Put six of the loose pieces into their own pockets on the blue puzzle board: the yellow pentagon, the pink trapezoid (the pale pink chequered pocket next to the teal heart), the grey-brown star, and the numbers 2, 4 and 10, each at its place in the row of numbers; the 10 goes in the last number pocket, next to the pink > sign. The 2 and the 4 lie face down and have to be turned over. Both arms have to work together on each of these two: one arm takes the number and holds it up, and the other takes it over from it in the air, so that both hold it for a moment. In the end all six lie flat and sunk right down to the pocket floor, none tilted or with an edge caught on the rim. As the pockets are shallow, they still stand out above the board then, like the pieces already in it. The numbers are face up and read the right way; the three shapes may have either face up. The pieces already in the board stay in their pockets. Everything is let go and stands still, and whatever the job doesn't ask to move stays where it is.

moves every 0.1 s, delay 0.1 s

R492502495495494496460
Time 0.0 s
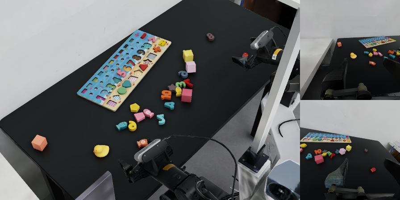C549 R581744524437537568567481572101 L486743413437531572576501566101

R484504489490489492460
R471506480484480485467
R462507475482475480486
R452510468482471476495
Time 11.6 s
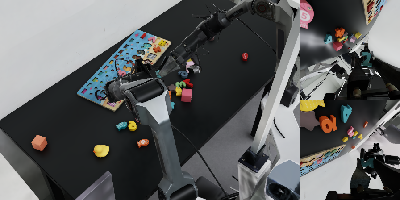C549 R504747497426540446520436426036 L506746496558540571467432565045

L500500500500500500460
L499500500500500500471
L499500501500500500477
L500500501500500500477
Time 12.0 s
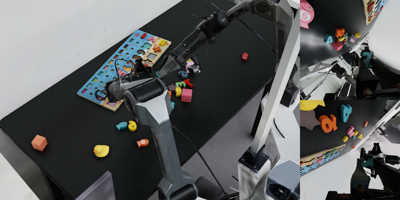C549 R504747497426540446520436426036 L506746496558540571467432565024

L499500500500500500477
L499500500
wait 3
R500501500500500500515
R500501500500500500515
R500501500500500500513
hold
hold
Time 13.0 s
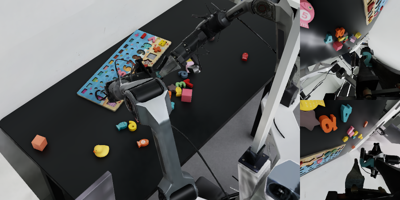C549 R504747497426540446520436426050 L506746496558540571467432565024

hold
R516499506 L494500498
R532497512 L488501496
R529497510 L479505496496504507490
R519499503 L473510496492508513490
R508501497 L471516499486510523490
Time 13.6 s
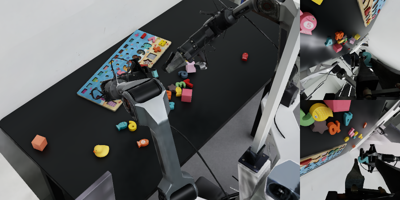C549 R510746501425539447519436425050 L501746496557543570471431566024

R505502497 L471519501482511530490
R504502497 L469521504480508535490
R504502497 L468523506480505537490
R504501498 L467523507482502538490
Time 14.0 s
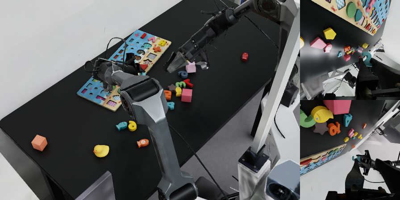C549 R511746500425540446520436426050 L491750497545571554502439579024

R502500499 L465522508483499539490
L464520510486497540490
L463518510488496540490
L463516511491496540490
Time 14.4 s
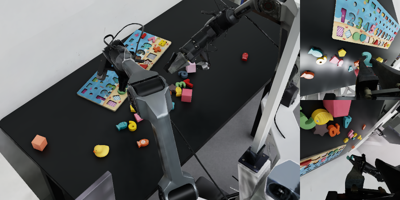C549 R512746500426540446520436426050 L481757499511592537525462589024

L462514512493496539490
L462512514495498539490
L463511514496499538490
L464511515498502537490
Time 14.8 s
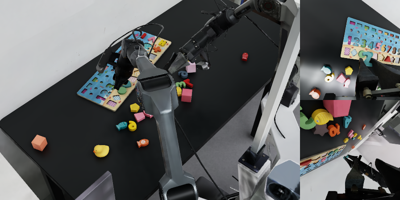C549 R512746500426540446520436426050 L469763501469591527534484593024

L466511516500504536490
L475519513501505526490
L484529508501504517490
L493531503500503508490
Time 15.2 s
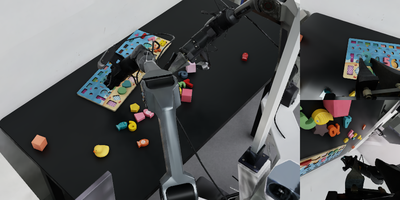C549 R512746500426540446520436426050 L458768505440575527539498592024

L498529501500502503490
L501520501
L500513500
L499511499
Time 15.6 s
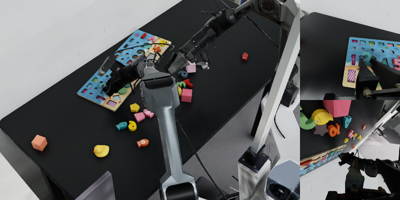C549 R512746500426540446520436426050 L456775506437572528540499592024

L499510498
L499509498
L500508499
L500507499
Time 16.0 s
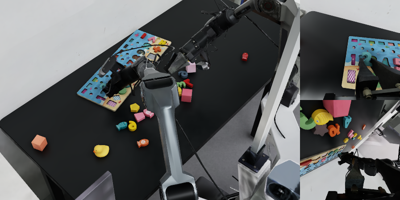C549 R512746500426540446520436426050 L456777506437572529541499591024

L500506499
L500505499
L500505499
L500504499
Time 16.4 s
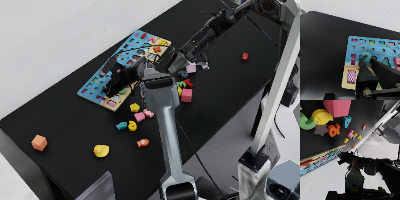C549 R512746500426540446520436426050 L456777506437572529541499591024

L500503499
L500502499
hold
hold
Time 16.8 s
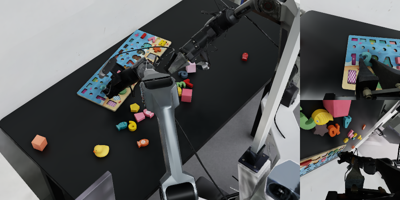C549 R512746500426540446520436426050 L456778505437572529542500591024

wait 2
L500503499
L500506499499500500490
L500505499
L500506499498500500490
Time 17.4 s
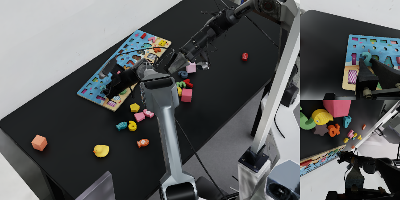C549 R512746500426540446520436426050 L456779505437572529542500591024

L500506499
L499504500
L500502501
hold
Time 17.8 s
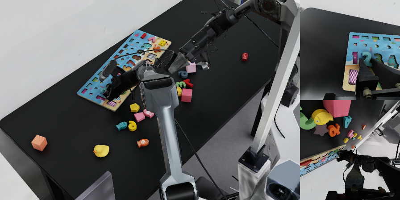C549 R512746500426540446520436426050 L456781504438573527542502591024

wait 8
L500501500499500499490
L500502500
L500503500
L500503500
hold
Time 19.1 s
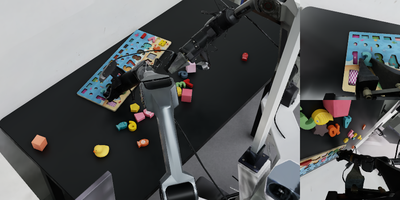C549 R512746500426540446520436426050 L456782505438573527542502591024

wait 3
R503502502508496502500 L500501500500500500515
R506504503516492503500 L500501500500500500515
R510506508529486506500 L500490500500500500512
R513508514538483507500 L500479500
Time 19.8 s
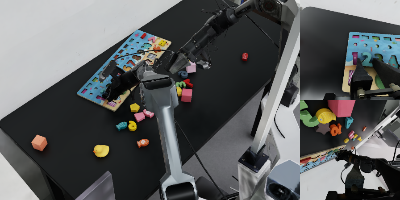C549 R513746500428543445526443422050 L456782505438573527542501591038

R514510518543480508500 L500461500
R514511520545478508500 L499442499
R514511520545476507500 L507451497497505498514
R514511520544475506500 L515469495493511496514
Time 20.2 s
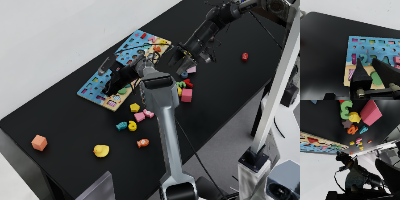C549 R518748504436560452549484414050 L457773505439575528543502590041

R514510520543474505500 L529487491488521492507
R514509520543473505500 L538496487485528489500
R513509519543471504500 L545498485486533488500
R513508520543470504500 L548497488489536488500
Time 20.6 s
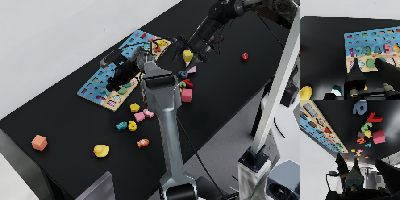C549 R523751510444576466572523434050 L466769502454584529563508578051

R513508520541468503500 L548496490493537490500
R513508520541467502500 L547495490496538491500
R514510519540467500500 L547495490499537492500
R514510519540466499500 L547495490501537493500
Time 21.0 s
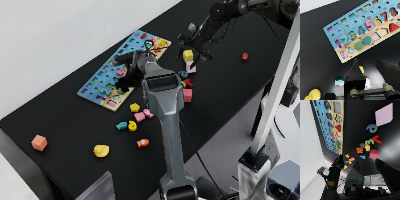C549 R529753516452586484588546484050 L483769497482592534591503540051

R514509520539465498500 L547495491504535495500
R513508520538464497500 L547494491506535496500
R513507520537463496500 L547494491508534498500
R512506519537463495500 L547493491509533499500
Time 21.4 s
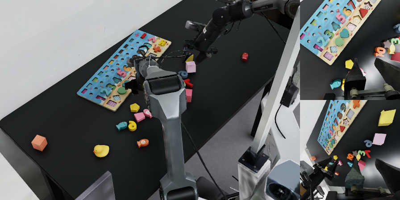C549 R534756521458591500587541529050 L496769493501592540600496507051

R512506519536462494500 L548494491511532501500
R511505519535461493500 L549494491512531502500
R508504515530466494500 L539505493511524502500
R506502512525471495500 L529516496509517502500
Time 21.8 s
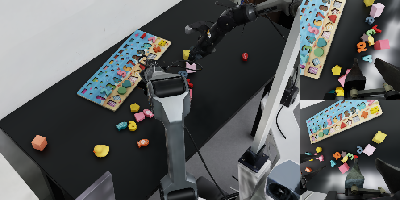C549 R539758527462591516568516572050 L510769490518587545596496471051

R501501507516481498500 L515521498506509502500
R498499502509489500500 L506524498502504502500
R496499500504494501500 L503517497
R496499499502496502500 L503509497
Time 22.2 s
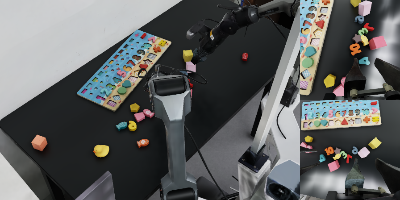C549 R541759530462590523554501584050 L514775490522584549592500460051

R496499499502497502500 L503503497
R496499498502497502500 L504501497
R497499498 L504501497
R498500499 L503501497
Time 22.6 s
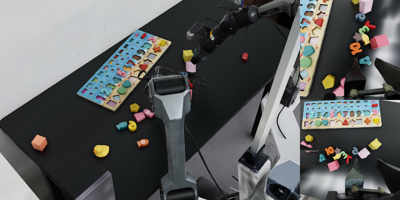C549 R541759529460589524551500586050 L515777489521585549592500460051

L502500498
hold
hold
L500498501
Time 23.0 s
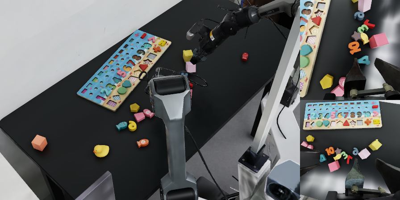C549 R540759529460588524551500586050 L515777489522585548592499460051

L500498501
hold
L500498501
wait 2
L500503501
L501507501501499501500
L501509501
L501512499
L500514498
L500516497
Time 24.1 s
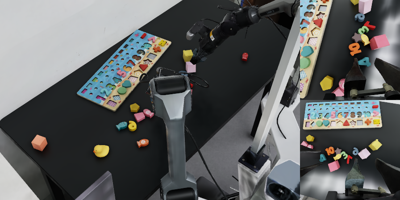C549 R540759529460588524551500586050 L516778490520584551592501461051

L500516498
L500514498
L500511497
L500509497
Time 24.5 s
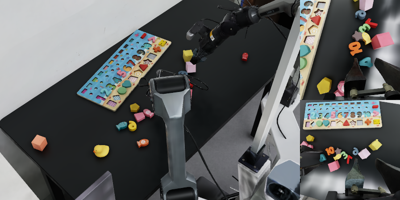C549 R540759529460588524551500586050 L516781490520584551592501461051

L500508497
L500507497
L500507497
L500507497
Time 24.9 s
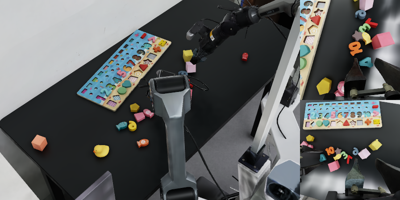C549 R540759529460588524551500586050 L516781490520584551592501461051

L500506497
L500504498
hold
hold
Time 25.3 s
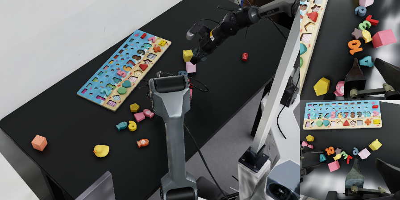C549 R540759529460588524551500586050 L516783489520584549592500461051

hold
hold
R499500498494507501500 L500500500500499500460
R498499496489513502500 L500500500500499500460
R495497491480522504500 L500489500500499500463
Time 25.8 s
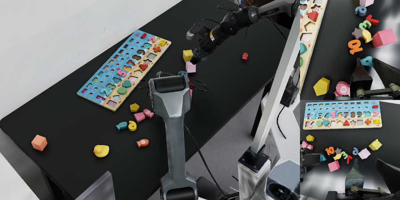C549 R540759529460589523552501585050 L516783489520584550592500462037

R491496487473530506500 L500477500500500500465
R490495484469534506500 L500469500500500500465
R490495484467536506500 L501463502501501500465
R490494484466535505500 L501469504500495493490
